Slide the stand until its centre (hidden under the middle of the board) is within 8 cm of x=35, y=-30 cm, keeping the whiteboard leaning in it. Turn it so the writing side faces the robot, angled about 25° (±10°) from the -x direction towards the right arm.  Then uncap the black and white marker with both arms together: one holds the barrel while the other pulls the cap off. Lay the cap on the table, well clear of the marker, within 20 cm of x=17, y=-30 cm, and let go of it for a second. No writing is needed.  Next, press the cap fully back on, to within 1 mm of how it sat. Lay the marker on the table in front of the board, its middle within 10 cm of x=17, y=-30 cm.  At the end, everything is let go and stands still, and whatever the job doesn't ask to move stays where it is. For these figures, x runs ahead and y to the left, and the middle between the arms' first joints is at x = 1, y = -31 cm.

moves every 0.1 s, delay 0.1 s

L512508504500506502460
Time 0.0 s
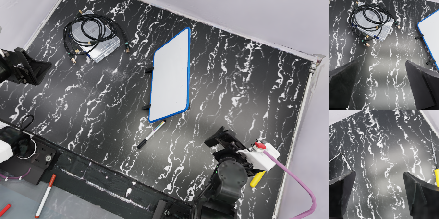C572 R555656282554534577575522438088 L412640335538540583592482466089

L524515507500513504460
L536522511500519505463
L543521513502523506490
L538511512504520504494
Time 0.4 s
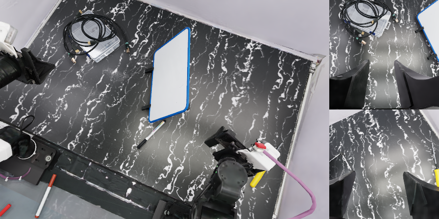C572 R555656282554534577575522438088 L418647337544547577590484459044

L539505512507521503500
L540504513508522502500
L536502511508520501500
L538506511507521502500
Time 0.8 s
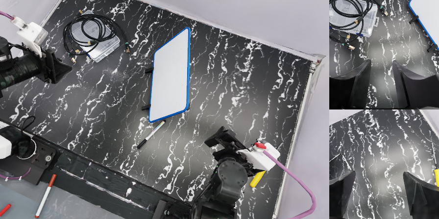C572 R555656282554534577575522438088 L428655340554552566582487443041

L540507511507522502500
L537503510508521501500
L540505511507522501500
L542502512508523500500
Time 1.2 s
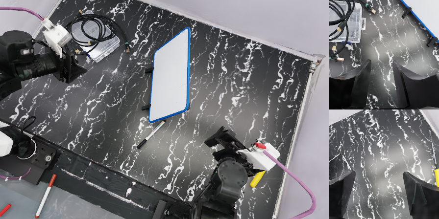C572 R555656282554534577575522438088 L437663343562556555571490430041

L539497512508521499500
L542495514509522499500
L544491516510523498500
L542489515510522498500
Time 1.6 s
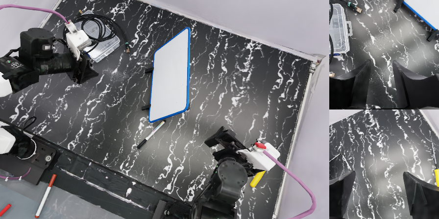C572 R555656282554534577575522438088 L446671345567561542558491419041

L544494514509523499500
L544498513508524499500
L541495512508522498500
L543499512507523499500
